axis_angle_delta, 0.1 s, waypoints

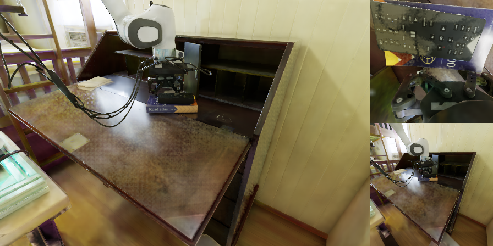R 570 -218 -4, 6 3 -100, -68 73 -2, 81. Camera 2 -688 289, 73 48 -48, 56 -83 2

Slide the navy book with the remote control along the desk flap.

position: 0.0 -0.1 0.0; rotation: 0.12 0.02 -0.99 0.6; gripper: 8.0
